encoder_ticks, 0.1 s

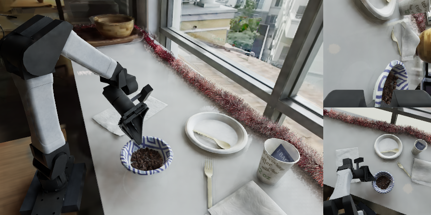R joints 49 96 53 -52 57 19, 240 71 52, 60 -58 -55, 22 -54 81, 8. Camera 230 -385 507, 14 80 -58, 99 -15 4
2604,3140,2651,1459,2693,2266,8

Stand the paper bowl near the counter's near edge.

2599,3179,2617,1501,2691,2301,6
